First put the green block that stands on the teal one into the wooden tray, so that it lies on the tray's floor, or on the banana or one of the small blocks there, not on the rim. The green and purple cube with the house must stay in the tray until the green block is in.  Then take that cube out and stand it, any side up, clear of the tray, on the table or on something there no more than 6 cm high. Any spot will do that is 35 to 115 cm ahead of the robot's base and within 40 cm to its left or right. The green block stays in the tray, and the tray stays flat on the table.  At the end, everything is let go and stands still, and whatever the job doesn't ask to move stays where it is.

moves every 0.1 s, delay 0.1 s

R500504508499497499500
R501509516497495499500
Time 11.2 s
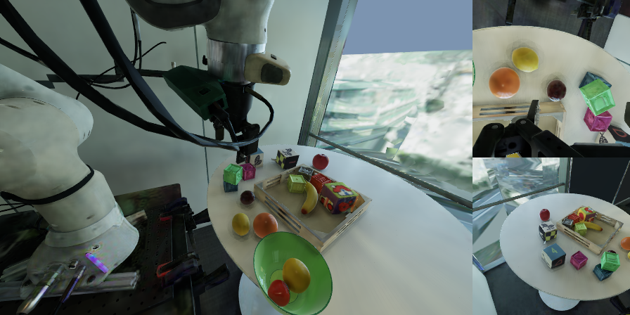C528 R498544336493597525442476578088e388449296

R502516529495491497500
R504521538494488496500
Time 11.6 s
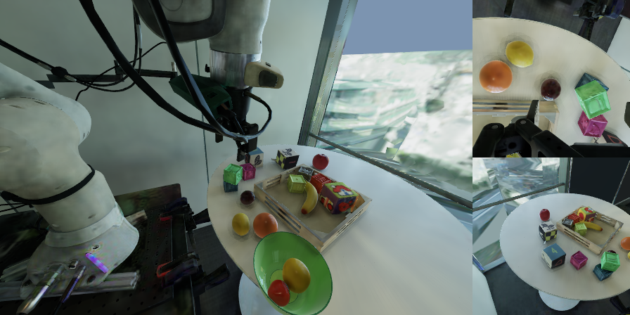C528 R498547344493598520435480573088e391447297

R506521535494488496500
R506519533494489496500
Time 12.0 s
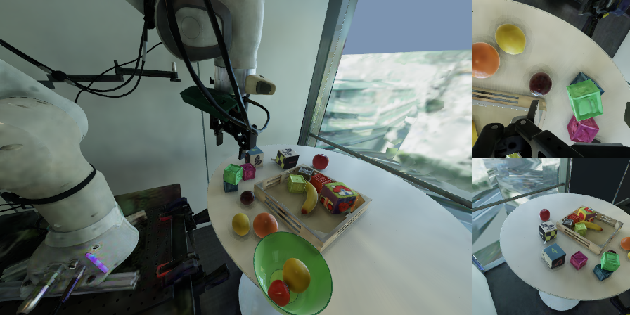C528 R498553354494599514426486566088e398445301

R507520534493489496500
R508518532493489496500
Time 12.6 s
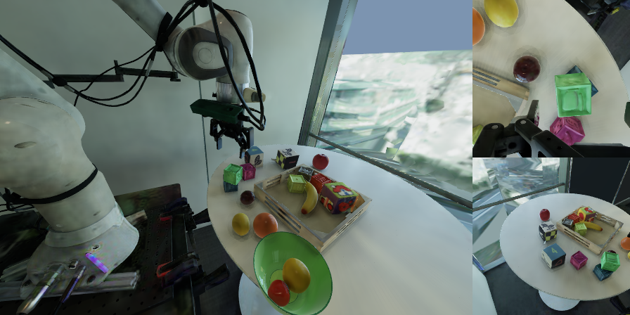C528 R498562367497600505415494553088e408442308

R509505515497497497500
R508504513497497498500
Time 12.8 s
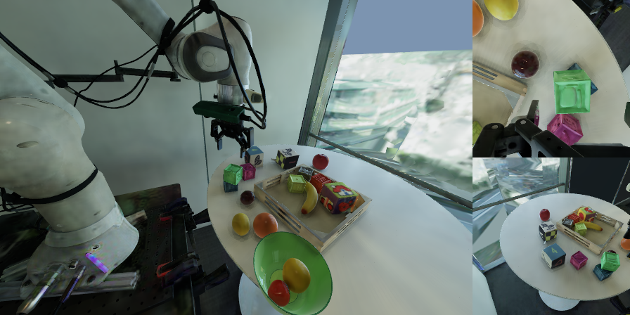C528 R498563370497600504414496551088e410442310

R507503512498497498500
R507503513498498498500
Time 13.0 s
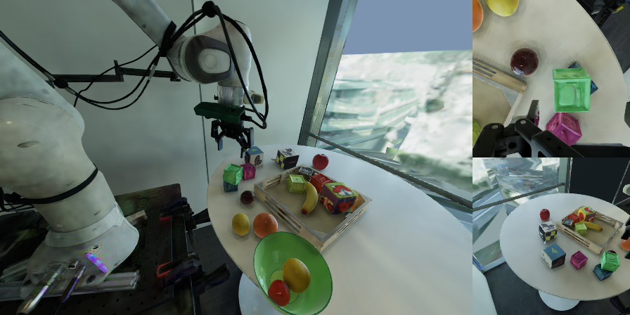C528 R498564371498600503413497549088e412442311

R507503513498498497500
R507503512497498497500
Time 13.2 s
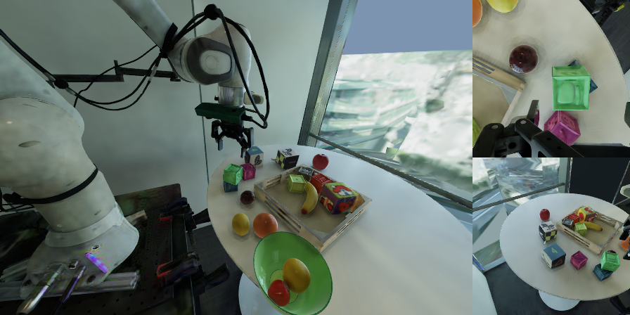C528 R498565372498600502412497548088e413441312

R506501510498498498500
R506500507
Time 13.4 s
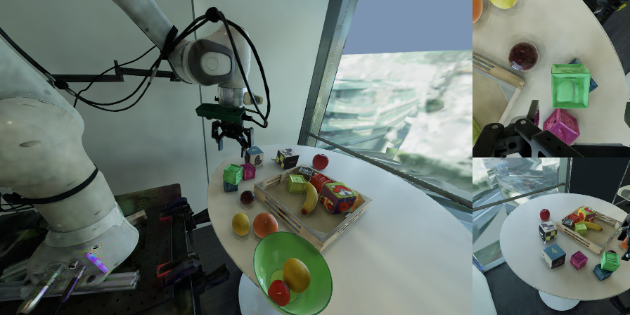C528 R498565374498600501412498547088e413441313

R506499505
R506498504
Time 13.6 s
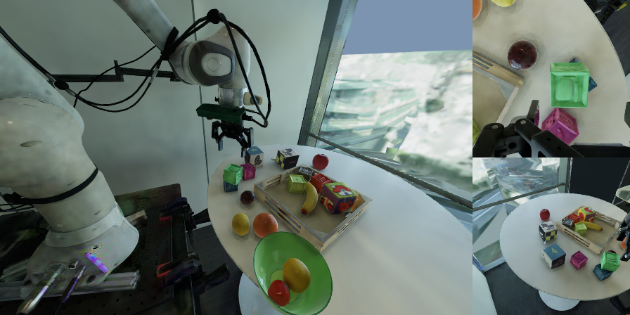C528 R498566374498600501411498546088e414441313

R506498504
R506498504
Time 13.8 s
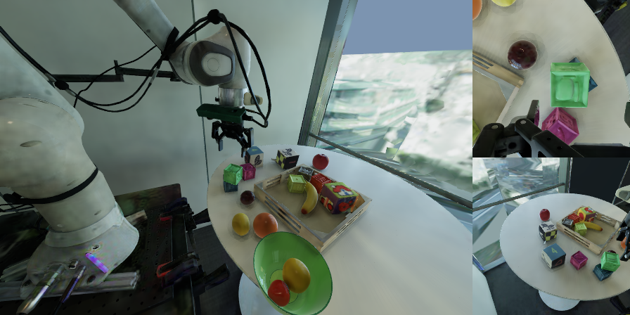C528 R499566374498600501411498546088e414441314

R505499503
R503500502
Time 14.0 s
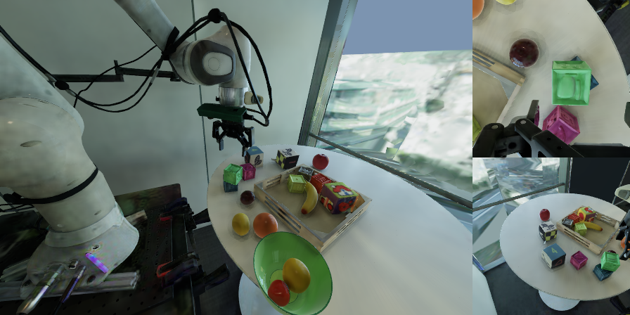C528 R499565375499600500411499546088e414441314

hold
hold
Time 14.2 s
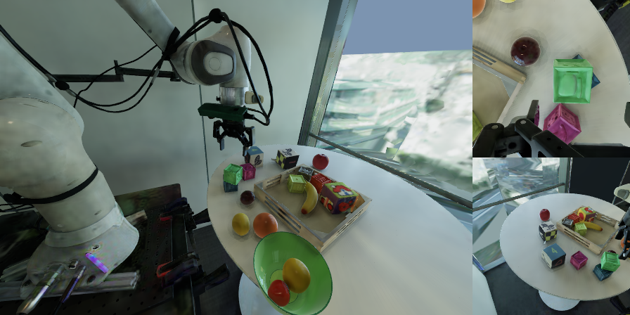C528 R500565375500600500411500546088e415441314

hold
hold
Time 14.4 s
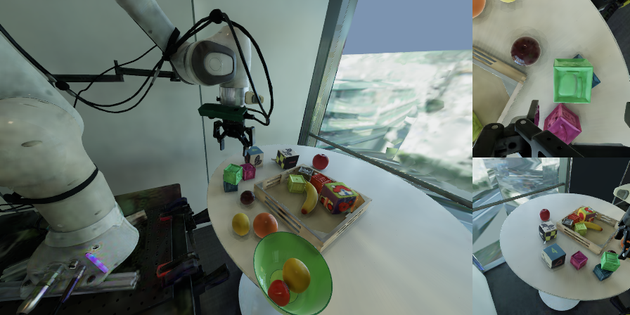C528 R500565375500600500411500546088e415441314

hold
R500509500
R500519500
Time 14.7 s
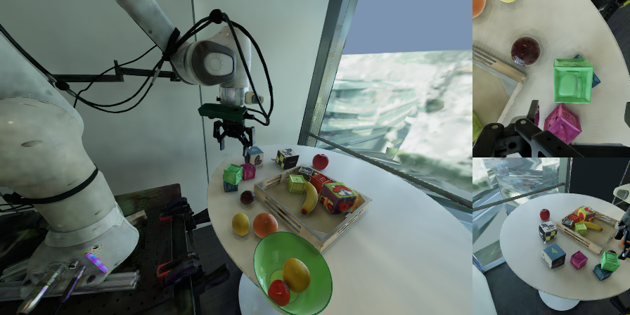C528 R500565375500600500411500546088e415441314

R499532499
R498540498500499500500
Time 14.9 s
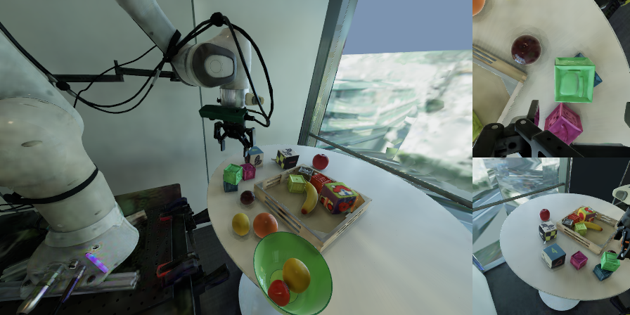C528 R501567376500600500411500546088e417441315

R497540498
R496529498
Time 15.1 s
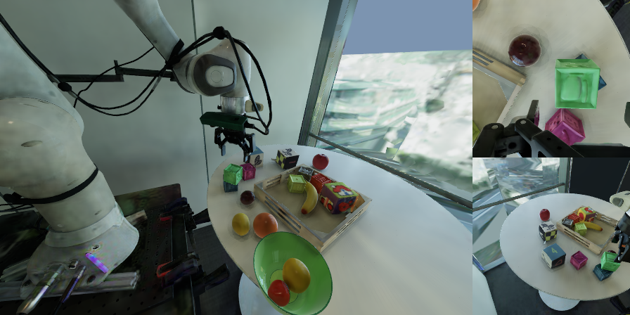C528 R501573376500600500411500546088e420441318

R497523498
R497518498
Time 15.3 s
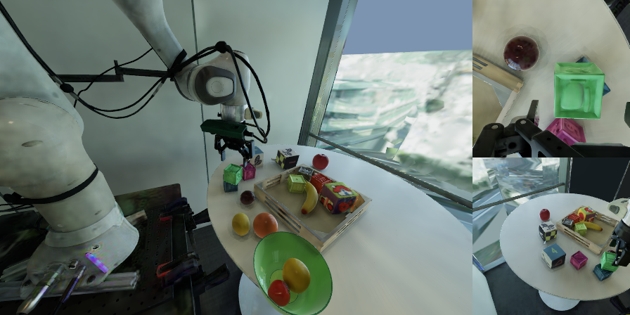C528 R501578376500600500411500546088e423442320

R497517497
R497516497500498500500
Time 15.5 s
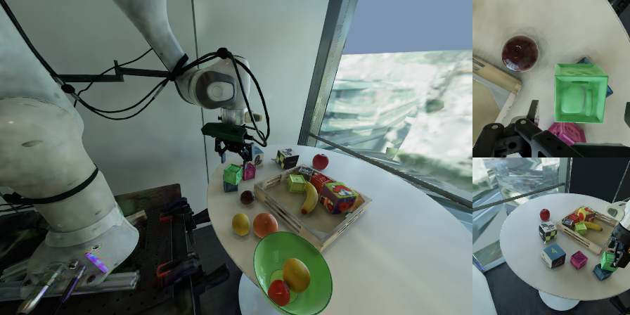C528 R501580376500600500411500546088e425442322

R496513497
R497512497
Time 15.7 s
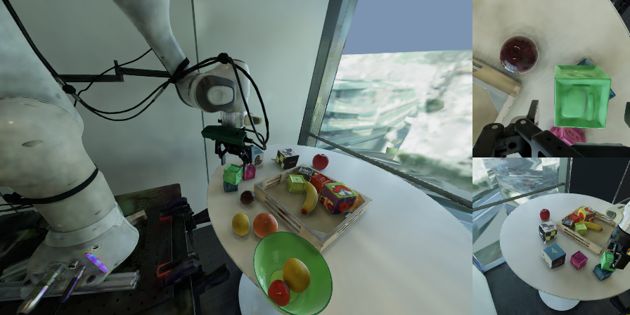C528 R501582376500600500411500546088e426442323

R497511496
R497511496
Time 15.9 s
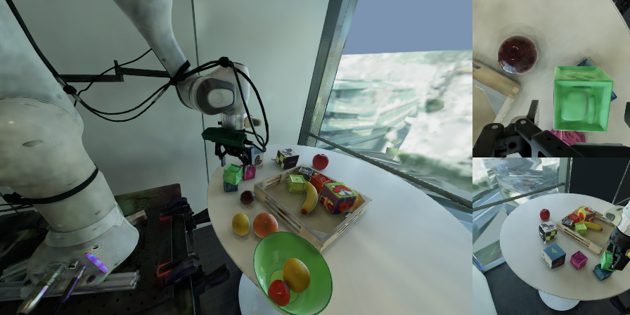C528 R501584376500600500411500546088e427443324

R497512496
R497509496
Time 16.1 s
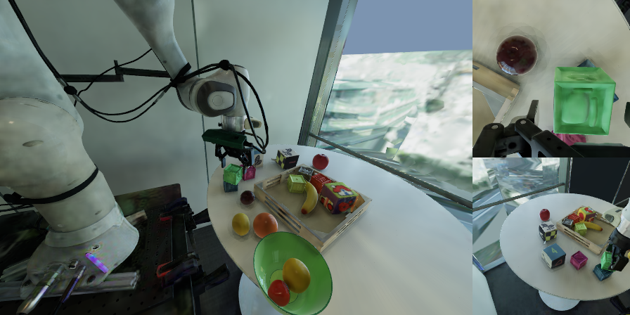C528 R501585376500600500411500546088e428443324

R496506496
R496503496
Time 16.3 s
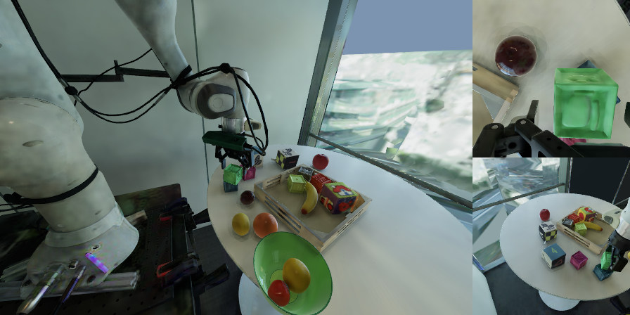C528 R501586376500600499411500546088e429443325

R497502496
R497501496
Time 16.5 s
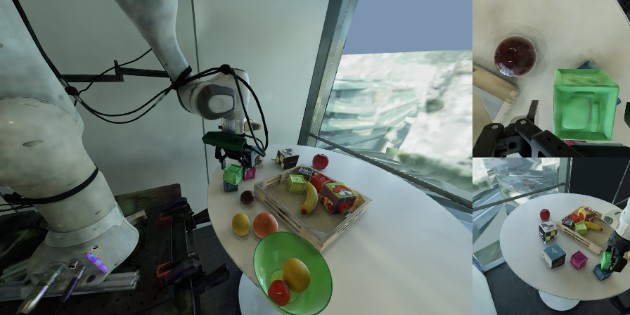C528 R501587376500600499411500546088e429443325

R497501496
R497501496
R498500497
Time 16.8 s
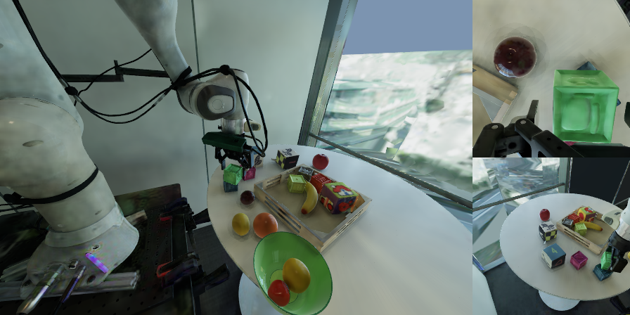C528 R501587376500600499411500545088e429443325

R499499497
R499498498
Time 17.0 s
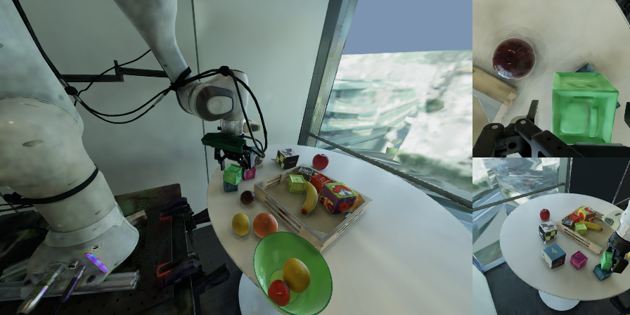C528 R500588376500600499410500544088e429443325

R500498499
R499497500
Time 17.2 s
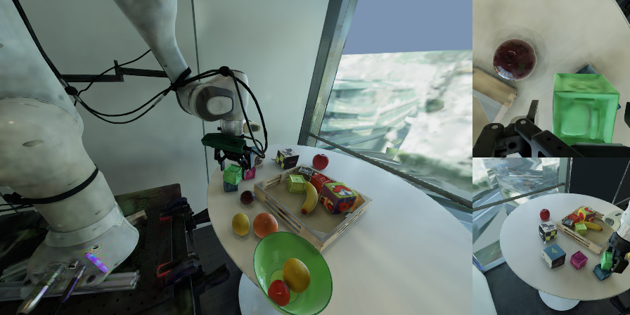C528 R500588375500600499410500544088e429443325

R499497500
R499497500
R499498500
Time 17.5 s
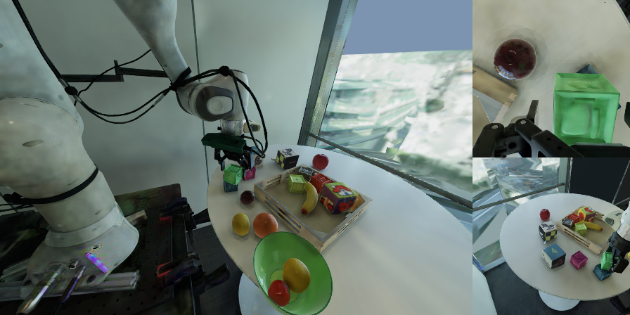C528 R500587375500600500410501544088e429443325

hold
hold
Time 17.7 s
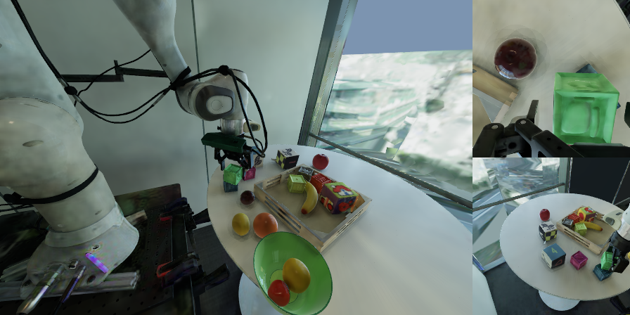C528 R500587375501600500410501544088e429443325

hold
hold
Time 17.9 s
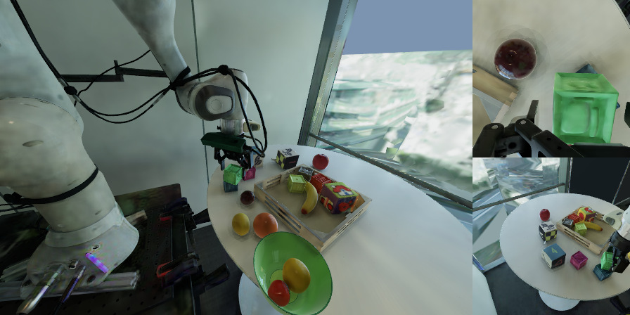C528 R500587375501600500410501544088e429443325

hold
R500500500500500501460
R500500500500500501460
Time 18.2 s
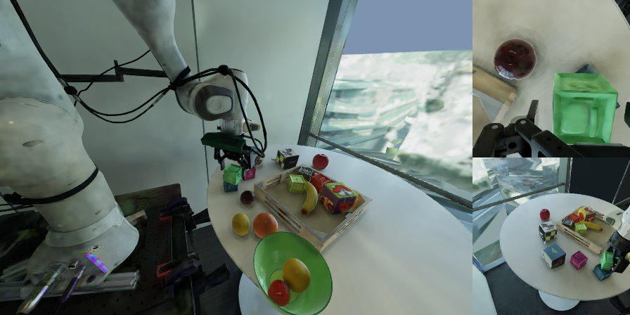C528 R500587375501600500410500544087e429443325

R500500500500500501460
R500500500500500500460
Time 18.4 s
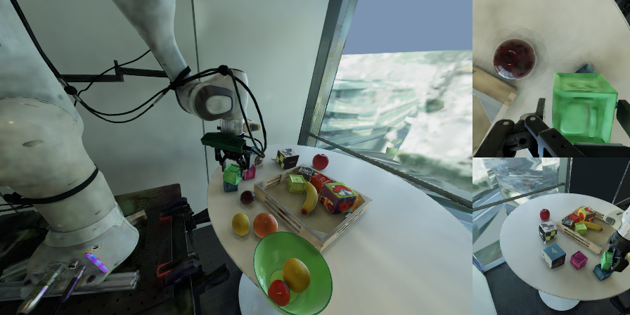C528 R500587375500600500410500544071e429443325

R500500500500500500460
R500500500500500500460
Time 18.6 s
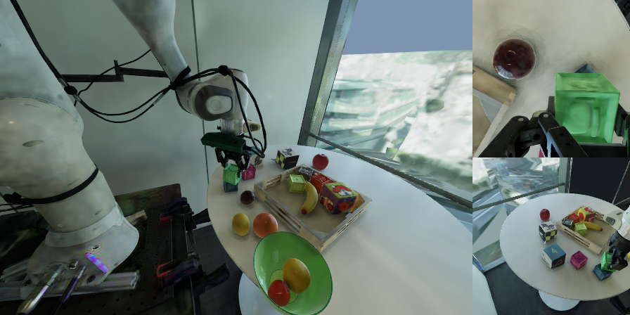C528 R500587375500600500410500544052e429443325

R500501499499500500460
R500501499499500500460
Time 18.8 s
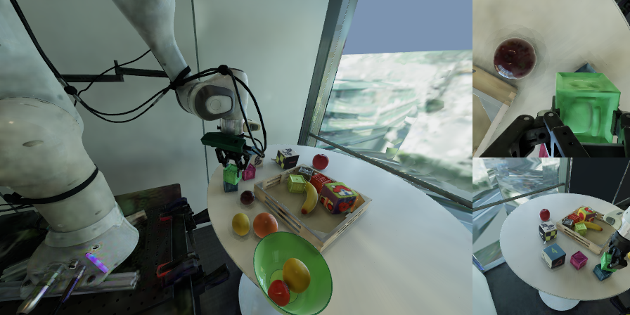C528 R500587375500600500410500544048e429443325

R500501499499500500460
hold
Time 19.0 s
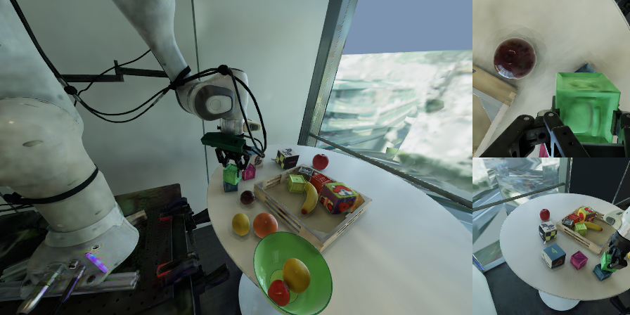C528 R500587375500600500410500544048e429443325

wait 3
R500490499
R500479499
R513466496500503500490
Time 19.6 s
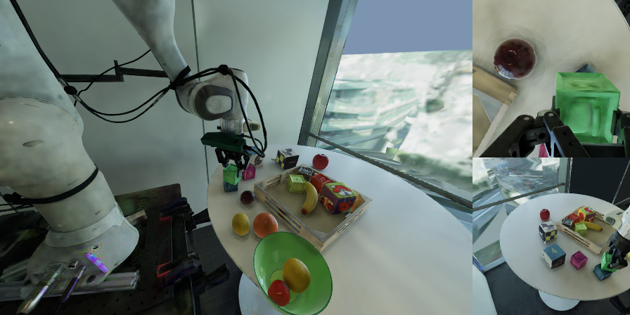C528 R500587375500600500410500544048e428443324

R527454494500505500490
R541461490501509499490
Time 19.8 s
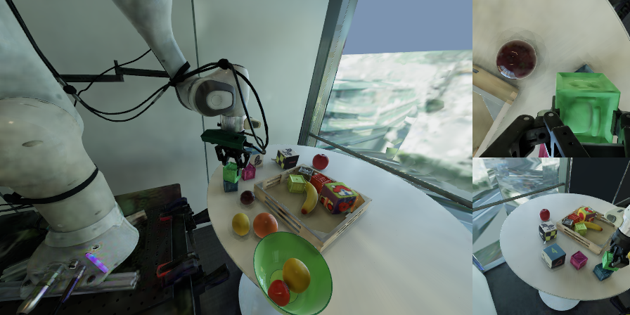C528 R501583375499600499411500545048e426442323

R548472488501512499490
R548486487500513499490
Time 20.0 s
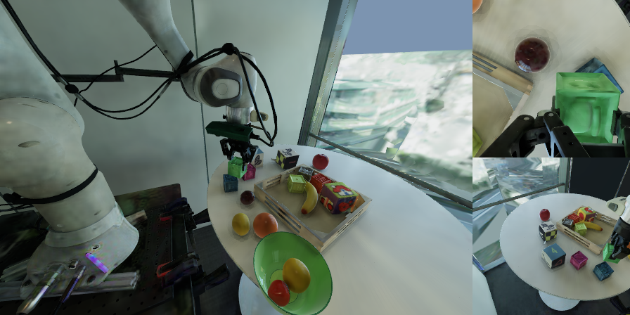C528 R506577373500600500413500549048e425442321

R548495488499514500490
R550501491499515501490
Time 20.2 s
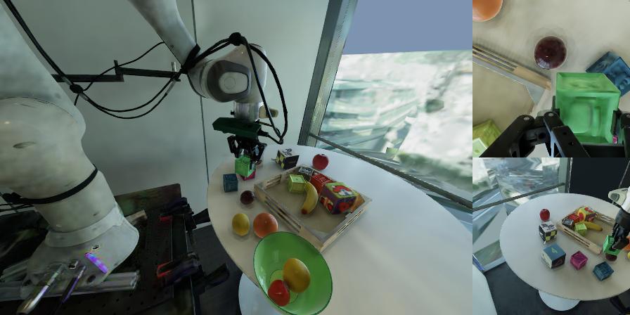C528 R513574370501600501416500554048e426442320

R550504493499514501490
R553505493499515501490
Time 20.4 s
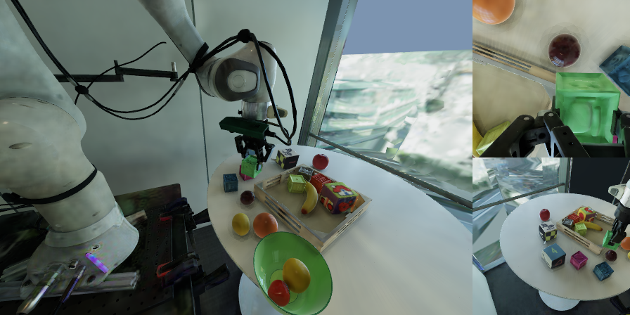C528 R519573368501600501420500560048e429443322

R554505493499515501490
R553504494500515501490
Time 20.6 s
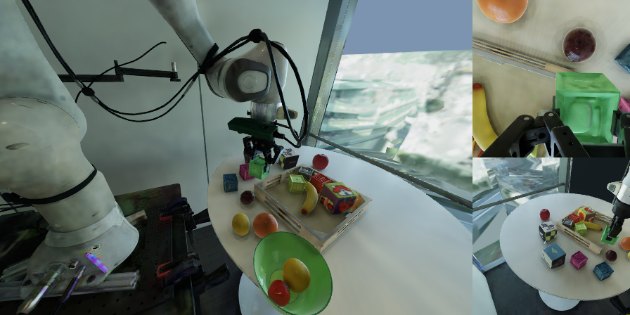C528 R526573365501600500424501565048e433444323

R552510494500516501490
R551517495500516501490
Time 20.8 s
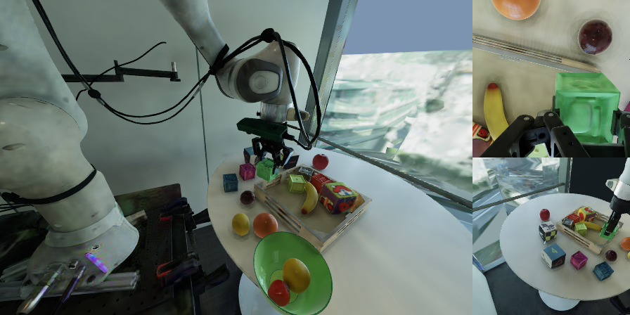C528 R532573363501600500429501570048e438445325

R547521497500515502490
R537532500501513502490
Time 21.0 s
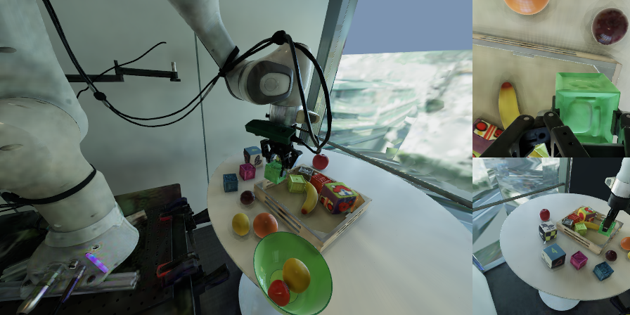C528 R539575361501600499434501575048e442447327

R527540504501511501490
R520544506501510501490
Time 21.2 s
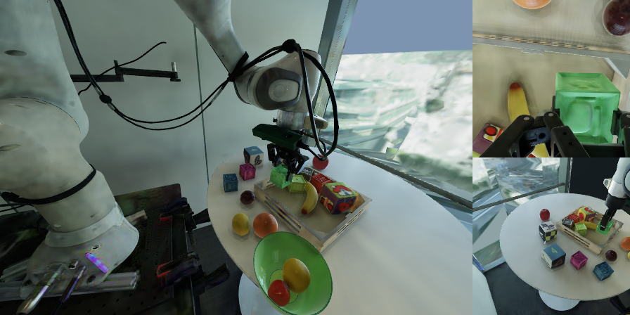C528 R543579360500600499438501579048e447449329

R517535507501507499490
R515531507501505498490
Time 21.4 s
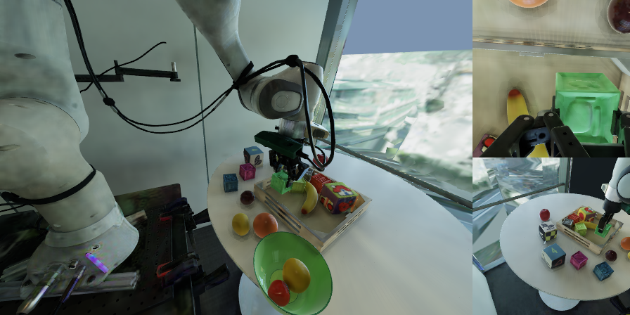C528 R544585359498600499441500581048e451451331

R514525508502504498490
R512522508502503498490
